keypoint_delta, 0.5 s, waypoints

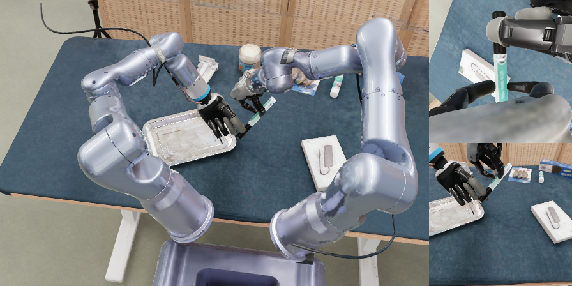R 118 960 859, 47 86 -17, -50 42 76, 14, tips 16 98 103, 5 114 138, -6 84 88, -24 75 84, -40 78 72. L 76 982 812, 70 6 -71, 22 93 30, 14, tips -17 96 108, -5 113 140, 6 79 94, 21 77 75, 36 81 62. Camera 1137, 0 78 62, 100 0 0

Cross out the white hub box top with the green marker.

R500498499489507511503495489t500500500i500499500 L493502497500488499506514507t500500501i500499500
